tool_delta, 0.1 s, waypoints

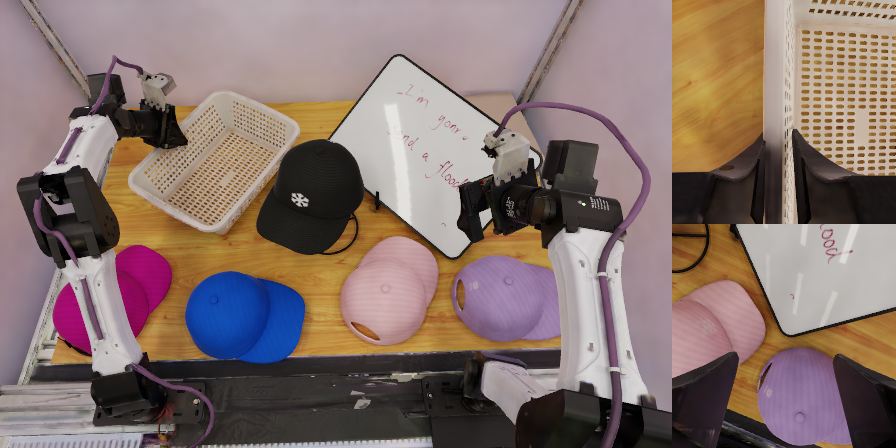R 260 633 373, -30 72 62, 91 2 42, 85. L -388 761 667, 46 65 61, 85 -13 -50, 16. Camera 847, -1 87 49, 100 1 0

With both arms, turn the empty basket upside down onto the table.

R512496505500500500500 L508501493500499502484
